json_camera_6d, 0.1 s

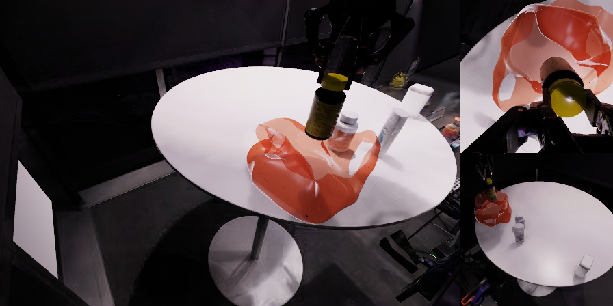R 170 -120 358, -4 78 63, -86 -35 37, 39. Camera 350, 4 -78 -63
{"arm": {"position": [0.170, -0.120, 0.358], "rotation": [-0.509, 0.526, -0.681, -0.860, -0.346, 0.375], "gripper": 0.039}}

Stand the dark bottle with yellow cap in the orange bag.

{"arm": {"position": [0.171, -0.107, 0.372], "rotation": [-0.506, 0.527, -0.682, -0.862, -0.344, 0.373], "gripper": 0.000}}
